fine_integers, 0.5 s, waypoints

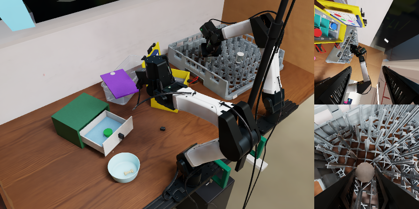R 480 -349 104, 48 -40 -78, -62 -78 2, 39. L 299 125 325, 63 -76 -11, 33 14 94, 65. Camera -356 698 881, 58 -48 -66, -63 -77 0
47998,-34918,10386,26102,-8990,9090,3857,29924,12482,32486,14654,8378,2610,6525

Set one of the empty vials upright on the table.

47999,-31338,19793,27037,-9844,10390,0,31541,13408,32274,15510,6126,4277,6606
